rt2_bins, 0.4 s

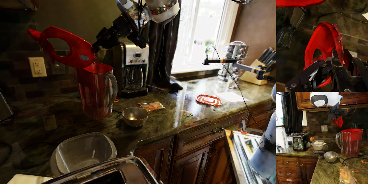R 694 105 350, 61 51 -60, -76 59 -27, 13. Camera 343 594 413, 31 -87 -37, -94 -35 4

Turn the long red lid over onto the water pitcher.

0 123 111 131 184 118 120 255
